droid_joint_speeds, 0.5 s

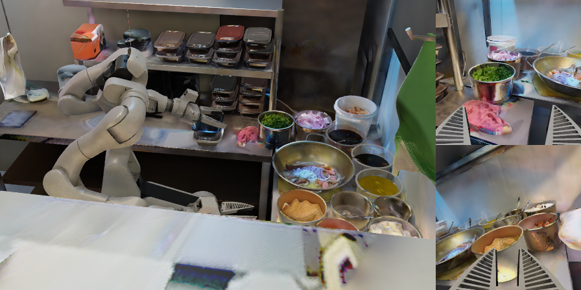R joints -130 1 42 -141 45 -17 31, 366 -378 165, 98 14 -17, 9 -95 -31, 31. L joints 143 -4 -8 -165 -6 24 -7, 357 258 159, 93 0 -36, 1 -100 3, 119. Camera 105 -1482 1219, 11 82 -56, 99 -13 0

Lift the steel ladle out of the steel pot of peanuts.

[0.21, 0.01, 0.17, -0.17, 0.64, -0.51, -0.63, 0.73, 0.00, 0.00, 0.00, 0.00, 0.00, 0.00, 0.00, 0.01]
